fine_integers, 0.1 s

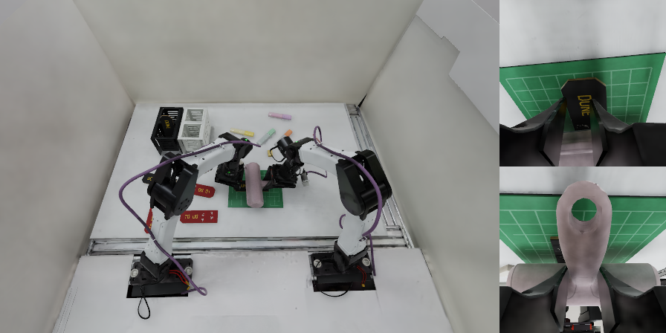R 300 -74 43, -6 32 -95, -100 -3 5, 29. L 309 46 29, -2 13 -99, 98 -19 -5, 25. Camera -110 19 852, 52 -3 -85, -4 -100 0
29977,-7427,4315,-20884,20459,3989,2940,30906,4646,2872,-23341,-19168,-1021,2454

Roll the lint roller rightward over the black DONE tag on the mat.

31297,-6294,4756,-20576,20207,3639,0,31326,5886,3379,-23077,-19181,-1927,2384
